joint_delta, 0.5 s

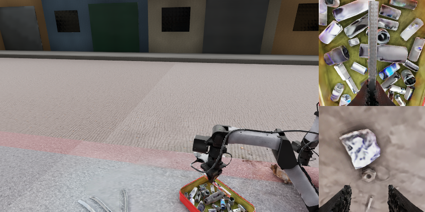R joints -16 123 42 -8 -1 -76, 255 -303 162, 1 0 -100, 86 -51 1, 39. L joints 41 127 126 -86 2 39, 327 519 439, 5 1 -100, 5 -100 -1, 5. Camera -142 1089 1063, 80 -49 -35, -53 -85 0

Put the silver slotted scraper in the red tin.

R494513500505503486501 L505526523470486511495
